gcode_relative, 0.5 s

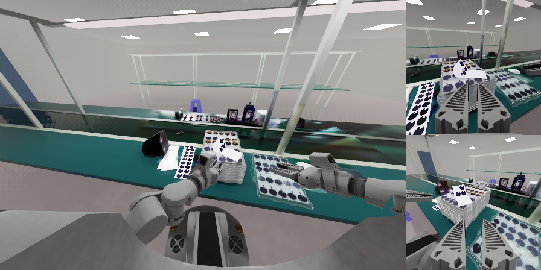R 182 -336 228, 77 43 -47, 49 -87 0, 49. L 214 -54 227, 81 -47 -34, -50 -87 0, 26. Base. Camera -235 24 658, 86 1 -51, 1 -100 0

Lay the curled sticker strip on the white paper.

T1 G91 G1 X0.0 Y0.0 Z0.0 A0.0 B0.0 C0.0 S50.7
M100 (base) 25.7 4.2 0.9
